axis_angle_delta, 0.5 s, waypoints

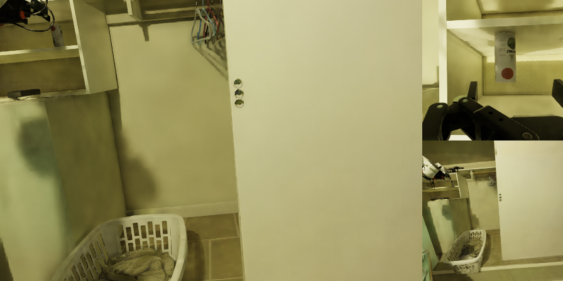R 655 -451 1097, 59 -73 -34, 78 63 0, 87. Camera -591 -85 856, 70 -67 -24, -71 -70 -9

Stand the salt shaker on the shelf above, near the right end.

position: -0.1 0.5 0.2; rotation: -0.15 0.64 0.75 0.8; gripper: 8.7
